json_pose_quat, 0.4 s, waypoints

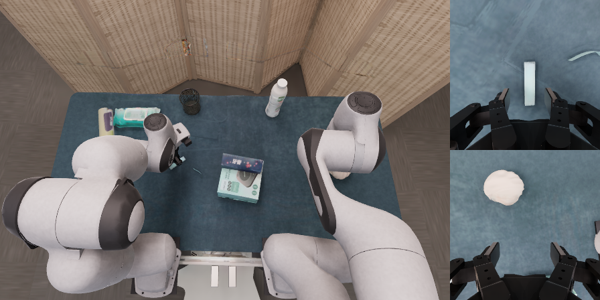R 315 -359 290, -2 -14 -99, -98 17 0, 66. L 376 200 68, -1 0 -100, -80 -60 1, 46. Camera 28 -9 1103, 35 0 -94, 1 -100 1
{"right": {"position": [0.315, -0.359, 0.290], "rotation": [0.054, 0.640, -0.764, 0.049], "gripper": 0.066}, "left": {"position": [0.376, 0.200, 0.068], "rotation": [0.002, 0.895, -0.446, -0.005], "gripper": 0.046}}

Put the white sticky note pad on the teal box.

{"right": {"position": [0.317, -0.355, 0.290], "rotation": [0.052, 0.640, -0.766, 0.045]}, "left": {"position": [0.375, 0.200, 0.069], "rotation": [0.001, 0.895, -0.446, -0.004]}}
